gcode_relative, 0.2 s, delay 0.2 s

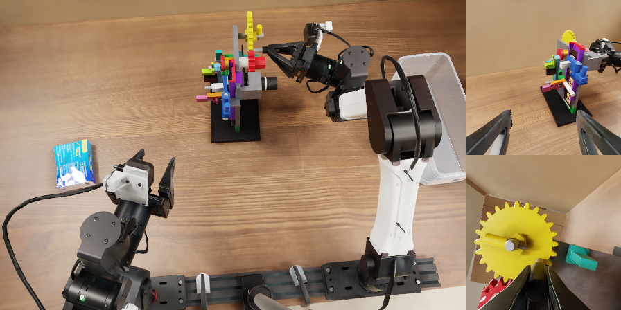R 498 -81 163, 43 90 9, 23 -1 -97, 15. L 217 170 243, 93 -34 -14, -34 -94 0, 57. Camera -41 47 891, 37 -2 -93, -8 -100 -1

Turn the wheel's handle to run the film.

T1 G91 G1 X0.1 Y-0.1 Z0.0 A0.0 B-0.2 C-0.1 S9.6
T2 G91 G1 X0.0 Y0.0 Z0.0 A0.0 B0.0 C0.0 S57.5
